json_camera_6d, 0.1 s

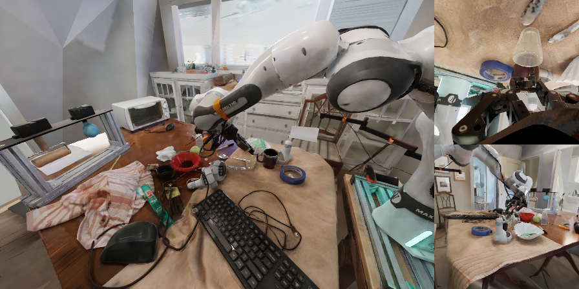R 160 23 702, 76 60 24, 0 -38 92, 37. Camera 498, -2 -86 -51
{"arm": {"position": [0.160, 0.023, 0.702], "rotation": [-0.645, 0.705, 0.293, 0.005, -0.380, 0.925], "gripper": 0.037}}

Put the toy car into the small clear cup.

{"arm": {"position": [0.161, 0.039, 0.712], "rotation": [-0.648, 0.703, 0.292, -0.001, -0.384, 0.923], "gripper": 0.000}}
